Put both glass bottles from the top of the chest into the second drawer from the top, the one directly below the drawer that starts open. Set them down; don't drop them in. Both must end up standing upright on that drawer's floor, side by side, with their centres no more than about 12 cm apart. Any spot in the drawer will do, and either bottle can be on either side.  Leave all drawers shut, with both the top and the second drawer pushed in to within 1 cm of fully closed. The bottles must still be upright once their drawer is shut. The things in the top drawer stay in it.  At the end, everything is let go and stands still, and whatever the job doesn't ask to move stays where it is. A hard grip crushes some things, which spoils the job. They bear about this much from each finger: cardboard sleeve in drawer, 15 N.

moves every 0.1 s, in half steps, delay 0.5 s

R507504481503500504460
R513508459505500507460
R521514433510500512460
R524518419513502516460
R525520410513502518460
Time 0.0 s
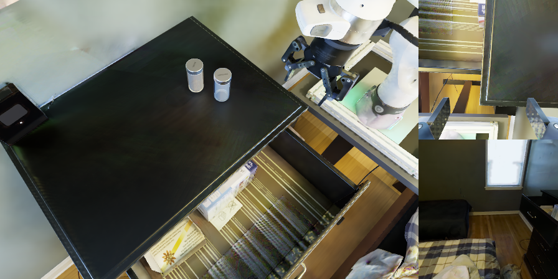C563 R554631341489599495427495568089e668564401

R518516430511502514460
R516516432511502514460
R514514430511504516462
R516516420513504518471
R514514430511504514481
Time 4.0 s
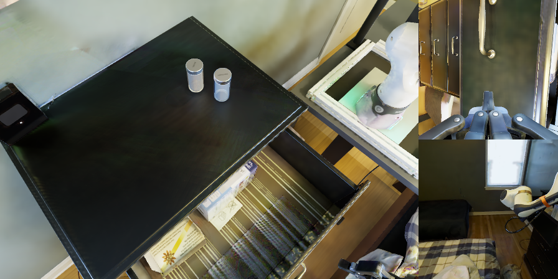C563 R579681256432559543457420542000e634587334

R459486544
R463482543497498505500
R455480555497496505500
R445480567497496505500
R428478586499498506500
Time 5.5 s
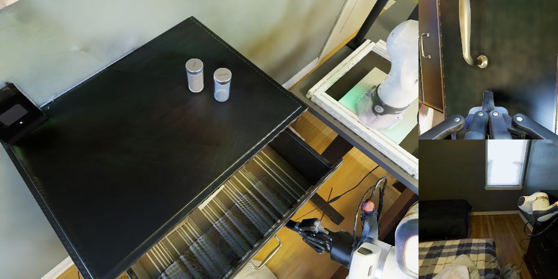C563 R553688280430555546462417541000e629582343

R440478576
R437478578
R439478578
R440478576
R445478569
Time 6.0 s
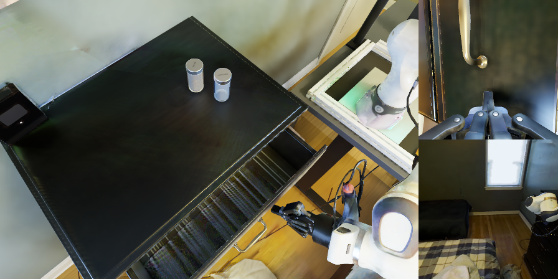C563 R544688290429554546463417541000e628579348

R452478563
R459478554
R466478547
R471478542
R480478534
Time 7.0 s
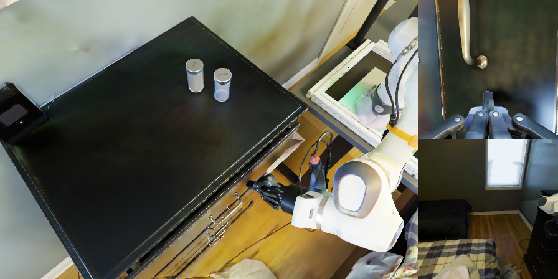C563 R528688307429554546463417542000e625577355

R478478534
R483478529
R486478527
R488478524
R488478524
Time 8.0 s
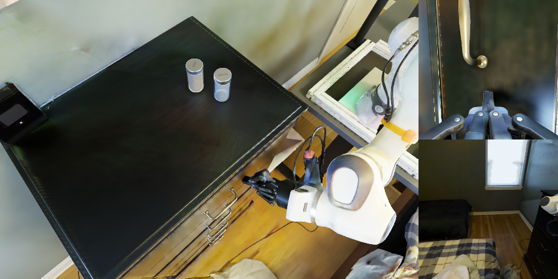C563 R526688310429554545463417541000e625576356

R491494516
R491494516
R491494516
R491494516
R491494516
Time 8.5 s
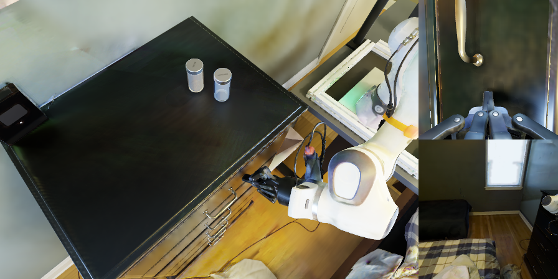C563 R526686310428554544462417540000e627575357

R491494516
R491494516
R491494516
R491494516
R502494502503502504500
R514494487503498506500
R535500465506494509500
R553508444506492513500
R570520423505490515500
R575546409503486516500
R571570408501484518500
R564588412501484518500
R544608425501486516540
R527618436500488514540
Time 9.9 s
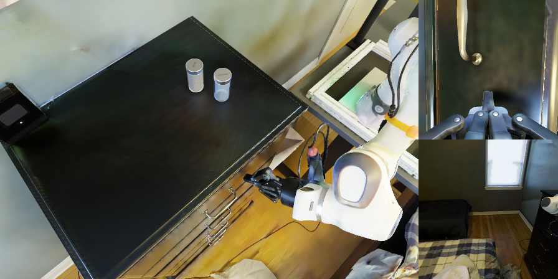C563 R527685309425550544464414535000e627575356

R515624445499488514540
R509596450496492511540
R505596450496492511540
R503598447496492513532
R500610445499490514523
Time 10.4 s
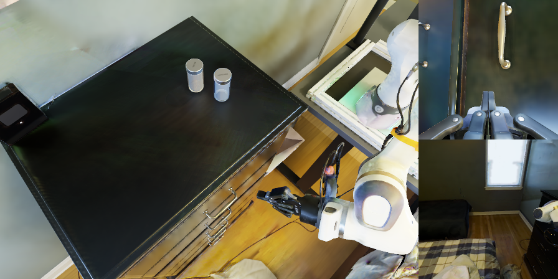C563 R536693299416540537469409527008e627579349

R505594450496492513514
R507604450496492513505
R505608450496490513500
R503616449497488515500
R508598452496492511500
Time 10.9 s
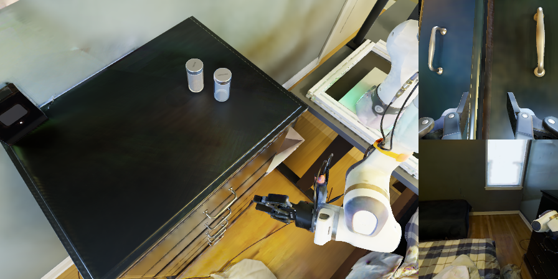C563 R535709297411533531473406522057e622589340

R508604454496492511500
R506610452496490513500
R503620451497486515500
R508602456496490511500
R495598462496492511500
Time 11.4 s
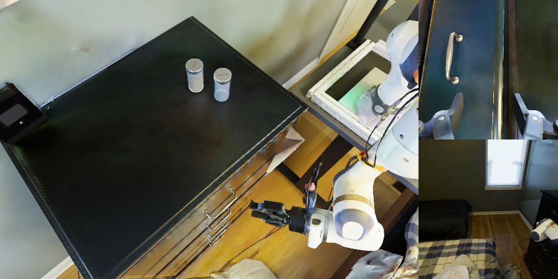C563 R533721295407527526477404518062e618599333

R479590463494492511500
R462570468494494509500
R453558474493496505500
R453546478491498504500
R459542477490498500500
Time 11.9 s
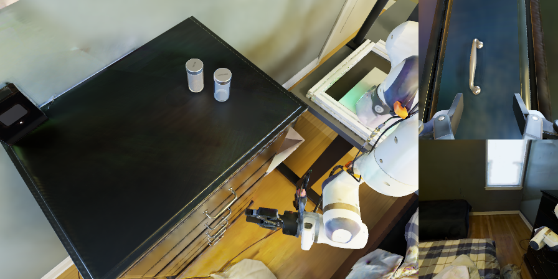C563 R530735293404521520481403514062e616611326

R475544476489498496500
R484548476491498494500
R490550477491500494500
R494552477491500495500
R497554474493498495500
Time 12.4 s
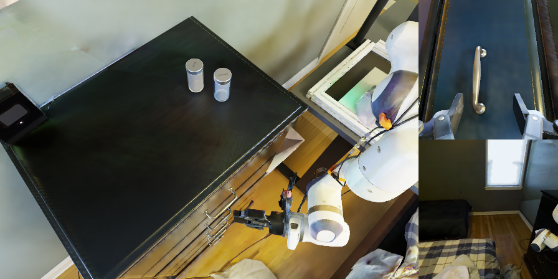C563 R520738293403515518487402512062e613620324

R499554474493498495500
R499554474493498493500
R499552474493498493500
R499552474493498493500
R504552475495498495500
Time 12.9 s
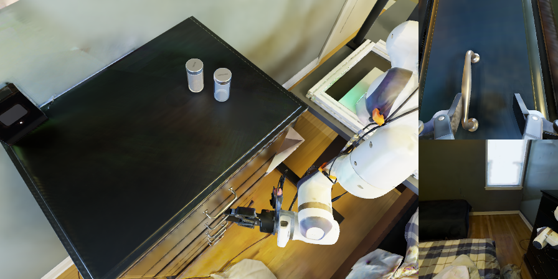C563 R513737294403515518488402513062e611621325

R508550474495500495500
R510550478495500495500
R510550478495500495500
R513550479495500495500
R513550479495500495500
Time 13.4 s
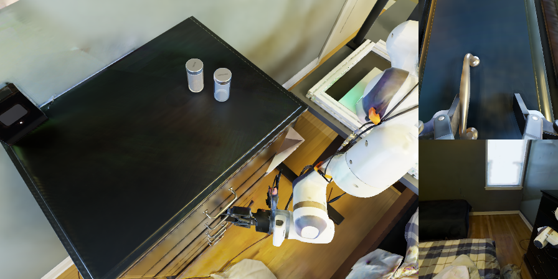C563 R509738294403515517487402514062e609622326

R513544481495500495500
R511532484495502497500
R510518488
R507506493
R504498499
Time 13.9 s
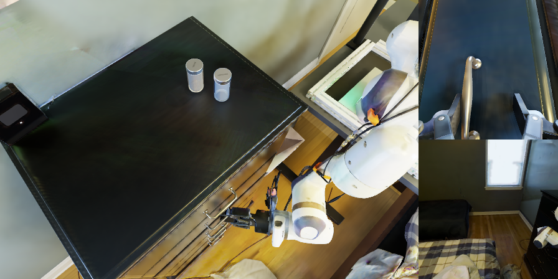C563 R509739294403515516487402514062e609623326

R503494504
R503494506
R503494506
R503494504
R503494504
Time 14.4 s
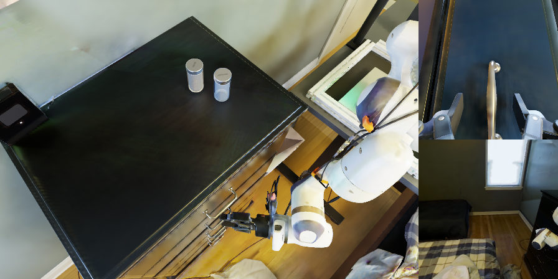C563 R510745291403517516485402515062e609627325

R503494504
R503494504
R503494504
R503494504
R503494504500500500460
R503494504500500500460
R503494504500500500460
R502496502500498500460
R502498502500498500461
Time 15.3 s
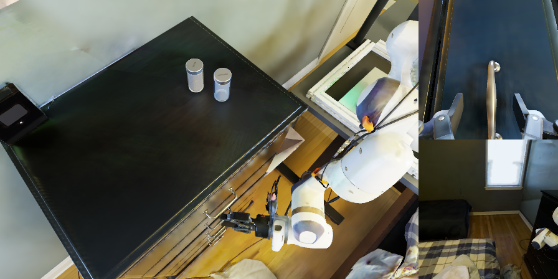C563 R510745291403518517485402516062e609627325

R502498500500498500470
R500500498500498500479
R499500496500498500489
R499500496500498500491
R499500496500498500491
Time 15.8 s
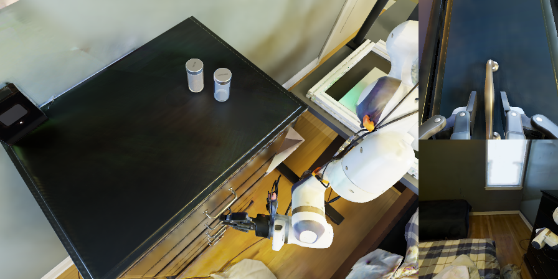C563 R510744292403518517485402516026e609627325

R499500496500498500491
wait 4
R511500484
R523500470
R544500448
R562500426
R571500416
R579500409
R581500406
R572500416
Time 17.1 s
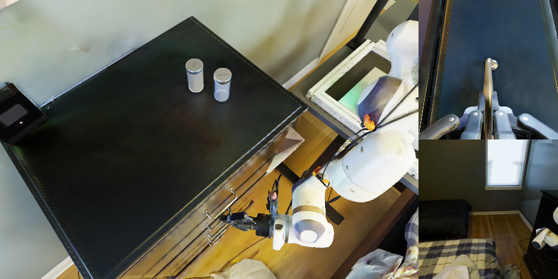C563 R511744292403518517485402516009e609626324

R569500421504506501491
R566500423507506503491
R559500431507508505491
R560500426507506505491
R564500424507506505491
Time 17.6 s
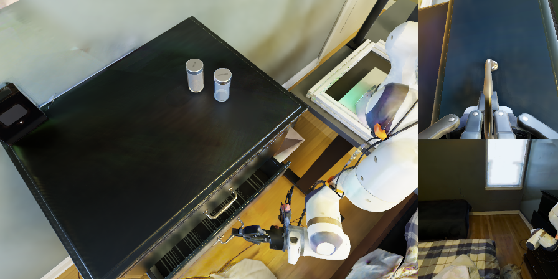C563 R522744279403519514484403518009e614626321

R560500426507506505491
R566500423507506505491
R564500424507506505491
R560500426507508505491
R547502443507508505491
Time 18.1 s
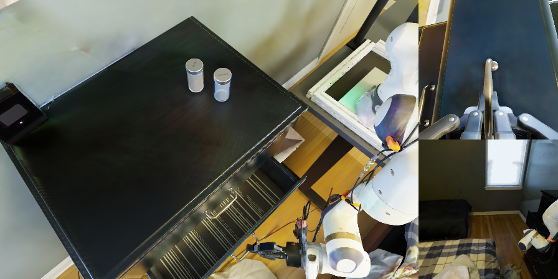C563 R534744267403520513483403518009e619629317

R538502451507508505491
R531502458507508503491
R526502463507508503491
R524502465507506503491
R519502470507506503491
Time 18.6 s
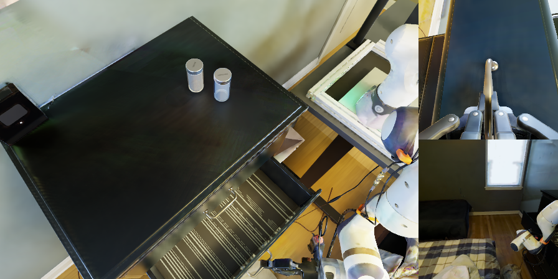C563 R544744255403520513483403518009e625632314

R517502473507506503491
R517502473507506503491
R517502473507506503491
R519502470507506503491
R519502470507506503491
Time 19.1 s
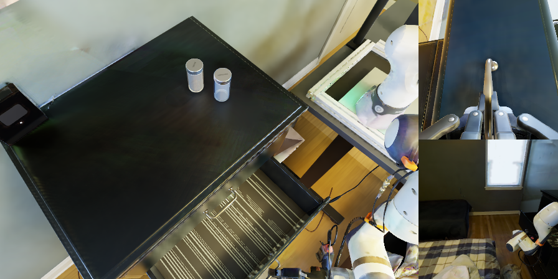C563 R550744250403519513483403518009e628635312

R516502475507506503491
R511502480507506503491
R507502483507506503491
R505502485507506503491
R504502487506506501491
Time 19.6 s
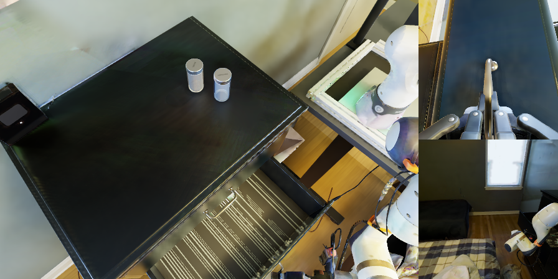C563 R552744248403519513484403518009e629637312

R504502487504506501491
R504502487
R504502487
R500502490
R497502492
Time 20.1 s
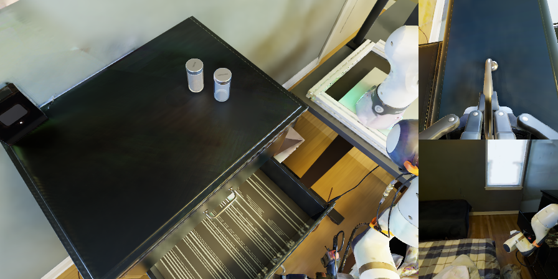C563 R553744246403518514485403517009e630638311

R495502495
R493502497
R493502497
R493502497
R493502497
